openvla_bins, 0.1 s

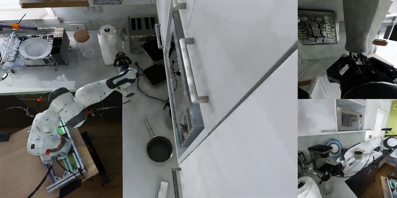R -210 -330 1438, -24 -90 37, -97 21 -13, 33. Camera 1315, 1 -46 -89

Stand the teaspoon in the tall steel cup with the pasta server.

128 129 130 128 128 128 0
